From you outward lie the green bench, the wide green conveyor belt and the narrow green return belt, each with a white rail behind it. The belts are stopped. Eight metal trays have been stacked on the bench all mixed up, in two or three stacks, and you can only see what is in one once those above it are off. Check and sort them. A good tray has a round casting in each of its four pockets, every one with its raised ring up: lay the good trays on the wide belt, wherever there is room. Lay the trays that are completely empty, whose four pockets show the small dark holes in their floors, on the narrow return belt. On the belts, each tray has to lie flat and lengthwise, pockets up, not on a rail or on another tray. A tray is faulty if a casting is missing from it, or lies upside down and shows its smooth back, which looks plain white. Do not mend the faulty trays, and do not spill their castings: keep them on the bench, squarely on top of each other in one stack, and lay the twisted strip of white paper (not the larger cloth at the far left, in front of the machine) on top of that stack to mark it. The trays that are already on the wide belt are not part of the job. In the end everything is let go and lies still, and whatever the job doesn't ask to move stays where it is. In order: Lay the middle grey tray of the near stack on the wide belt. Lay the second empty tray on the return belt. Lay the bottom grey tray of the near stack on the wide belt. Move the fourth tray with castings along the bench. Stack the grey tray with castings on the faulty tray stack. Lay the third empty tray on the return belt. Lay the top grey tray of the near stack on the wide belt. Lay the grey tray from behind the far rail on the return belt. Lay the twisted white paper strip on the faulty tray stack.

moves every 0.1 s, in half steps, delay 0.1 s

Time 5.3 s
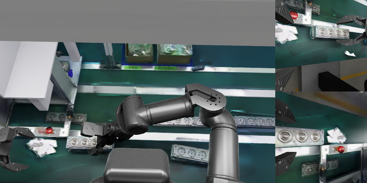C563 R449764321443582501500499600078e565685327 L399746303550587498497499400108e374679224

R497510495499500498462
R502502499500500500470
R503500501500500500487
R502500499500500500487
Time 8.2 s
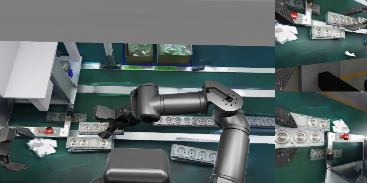C563 R462762338443582499499500600054e577682325 L399746303550587498497499400108e374679224

R572572587
R552592553
R531600526
R513578502
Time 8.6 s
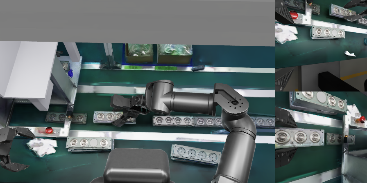C563 R474776354443582501501499600054e583686323 L399746303550587498497499400108e374679224

R505552492
R499524494
R500510496
R499504498
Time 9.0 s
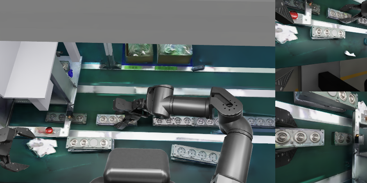C563 R475784354444583500501500600054e582691322 L399746303550587498497499400108e374679224

R500502496
R500502496
R500502496
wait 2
R499502498500500500515
R499502498500502500515
R502502499499502498512
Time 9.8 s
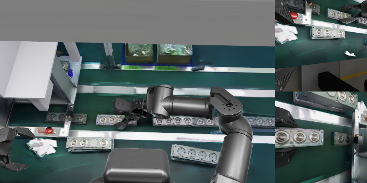C563 R474784354443582501501500600059e582691322 L399746303550587498497499400108e374679224

R505506497499500498506
R504506500
R504504500
R504504500
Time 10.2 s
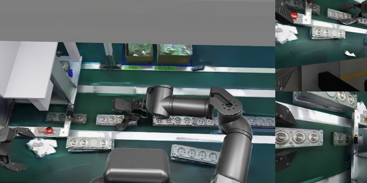C563 R474784354443582500500500600068e582690322 L399746303550587498497499400108e374679224

hold
R503478501
R503454501
R520428495501502497510
R542422485501502495510
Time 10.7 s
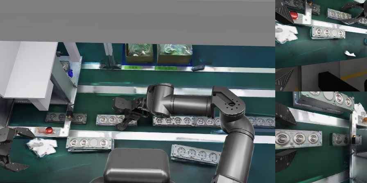C563 R476779352444583500501501600069e584687322 L399746303550587498497499400108e374679224

R579440469501502490508
R608460455502504487500
R624472446500504484500
R624472443500504484500
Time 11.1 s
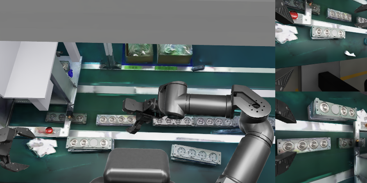C563 R494769344451587501504502600077e598678317 L399746303550587498497499400108e374679224

R622472447501506483500
R622472444500506484500
R621472445501504486500
R621472445500504484500
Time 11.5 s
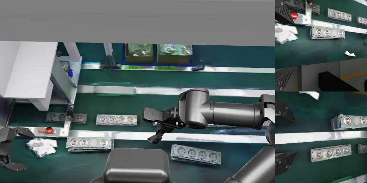C563 R520764332463593502508502600077e614671304 L399746303550587498497499400108e374679224

R621472445500506484500
R621472445501506486500
R617474447501506486500
R613474447501506486500
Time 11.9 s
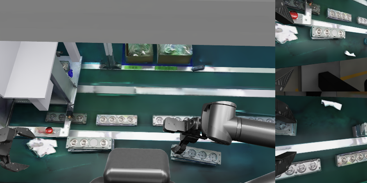C563 R545760320474597501512502599077e628670284 L399746303550587498497499400108e374679224

R593478457500504488500
R574484463499504491500
R555496472500504493500
R543504475501502495500
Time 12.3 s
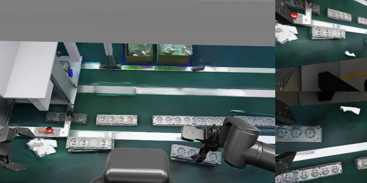C563 R563756313483598501514501599077e634674264 L399746303550587498497499400108e374679224

R529518478
R517532481497502499500
R508522486
R501508495
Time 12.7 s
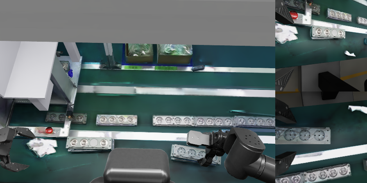C563 R570759309486599502516500599077e635679253 L399746303550587498497499400108e374679224

hold
hold
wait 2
R486502499501500506500
R472504500503500512500
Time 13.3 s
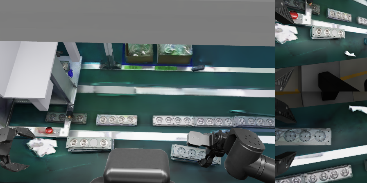C563 R570760309485599502516500599077e635679252 L399746303550587498497499400108e374679224

R469518499502502515500
R468534500503502512500
R479538496500502507500
R490532494
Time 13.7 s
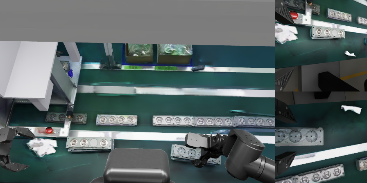C563 R563764309476597505517499599077e635680251 L399746303550587498497499400108e374679224

R498518497497500499462
R498506497497498499463
R500502500500500500470
R500500500500500500487
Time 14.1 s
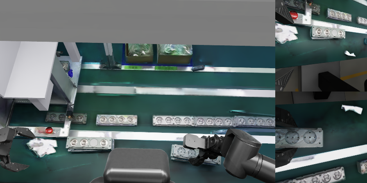C563 R562768309476597504516500599054e635680253 L399746303550587498497499400108e374679224

R500500500500500500487
R500500500500500500487
R500480500
R500460500
R499448505
R501446509
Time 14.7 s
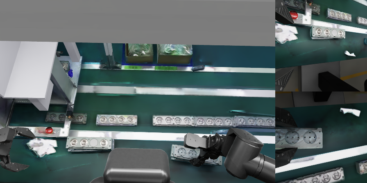C563 R562764307476597502516502599054e635680252 L399746303550587498497499400108e374679224

R500466507
R499486510
R500496504
R500496504
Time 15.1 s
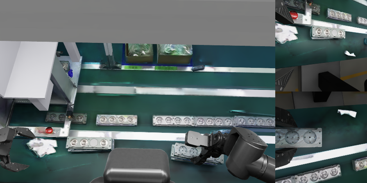C563 R562758308475597503516501599054e635679251 L399746303550587498497499400108e374679224

R500496504
R499496503
hold
hold
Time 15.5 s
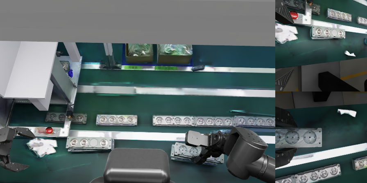C563 R562758309475597503516501599054e635679252 L399746303550587498497499400108e374679224

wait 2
R506504522502498499490
R513506546504498500490
R524512584506498499490
R529516608506496499490
R536518628509496499490
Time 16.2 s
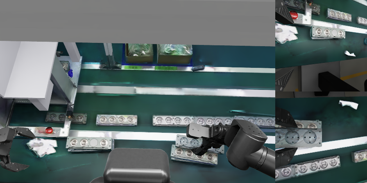C563 R565759322476597507514496599054e635678257 L399746303550587498497499400108e374679224

R538522626507496500490
R539522628508496498490
R540520630508496498490
R539520633508496498490
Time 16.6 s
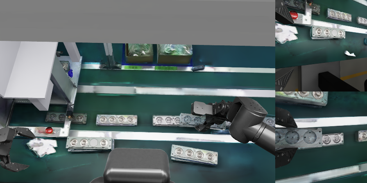C563 R572762348475596513510489599054e633675271 L399746303550587498497499400108e374679224

R542520633508496498490
R539520633509496499490
R541520632511496498490
R539518628510496497490
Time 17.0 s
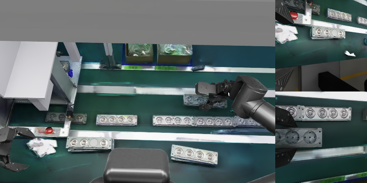C563 R579765376475595518506483598054e626674287 L399746303550587498497499400108e374679224

R537518625508498498490
R532516613508498498490
R531516603508498498490
R525524585506498499490
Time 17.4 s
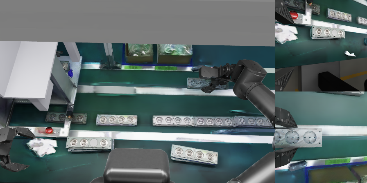C563 R586768400476594524502476597054e615677303 L399746303550587498497499400108e374679224

R522532573504498500490
R516548546
R512560528
R507552508
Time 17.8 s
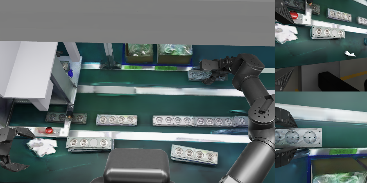C563 R589775413476593526500473596054e602685313 L399746303550587498497499400108e374679224

R504538500
R503516501
R501504502
R502496503
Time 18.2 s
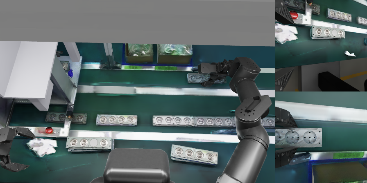C563 R589782413476594525501474597054e596691316 L399746303550587498497499400108e374679224

R502496503
R502498503
hold
Re509496495
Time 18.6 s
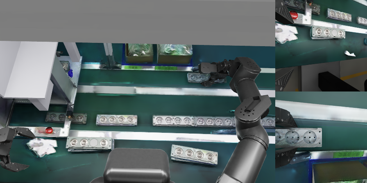C563 R590782414476594526501474596054e596692316 L399746303550587498497499400108e374679224

Re510496497
Re510496497
Re510494497
Re510494497
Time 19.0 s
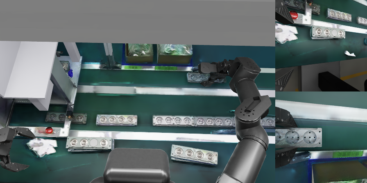C563 R589782414476593526501474596054e596692316 L399746303550587498497499400108e374679224

Re510494497
Re510494497
Re510494497
Re510494497
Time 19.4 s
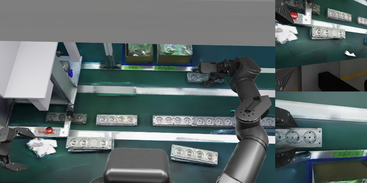C563 R589781414476594526501473596054e596692316 L399746303550587498497499400108e374679224

Re510494497
R500500500502500499515e511496496
R500500500503500501515e511496496
R498498501501500502512
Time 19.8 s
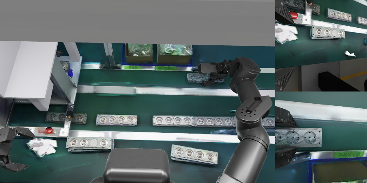C563 R589781414476593527501473596059e597692316 L399746303550587498497499400108e374679224

R501504495499500498505
R496504498
hold
hold
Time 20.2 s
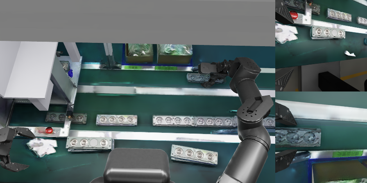C563 R590781414476593527501473596067e597691315 L399746303550587498497499400108e374679224

R496502498
R496484498
R503462501
R503440489500500500511
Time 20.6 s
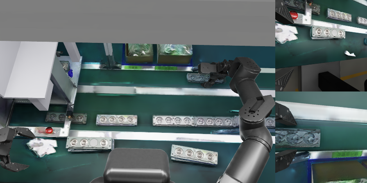C563 R589780414476593526501473596067e600689314 L399746303550587498497499400108e374679224

R497432476498500501511
R491446450497502502509
R486466429495502503500
R483482405493502504500
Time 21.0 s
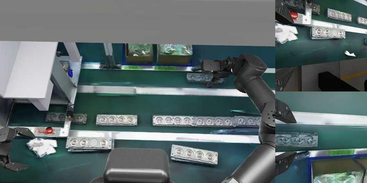C563 R588769406475594525503475597077e611679307 L399746303550587498497499400108e374679224

R483484396495502503500
R477484383493502504500
R475484375491504505500
R476484373491504505500
